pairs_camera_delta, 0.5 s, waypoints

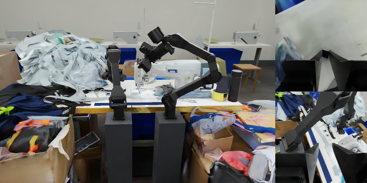R 17 -144 1071, -65 39 65, 35 -61 71, 34. L -172 -56 1523, 11 77 63, 93 15 -34, 13. Camera 525, 1 -93 -37

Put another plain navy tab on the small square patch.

R: position x=-1 y=+1 z=+2 rotation rx=-0.5 ry=+0.6 rz=-0.7 grip=-1 | L: position x=+0 y=-13 z=-5 rotation rx=+0.7 ry=+0.4 rz=+0.1 grip=-13
